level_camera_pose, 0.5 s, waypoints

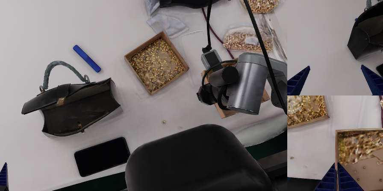R 198 998 172, -12 98 16, 92 5 39, 5. L -401 898 -29, 8 59 81, 100 -2 -9, 103. Camera 1096, 0 99 16, 100 0 0
R549749293488598516592505539005 L400725243508559581600498491103

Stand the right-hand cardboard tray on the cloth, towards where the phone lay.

R542747292497597524595495532000
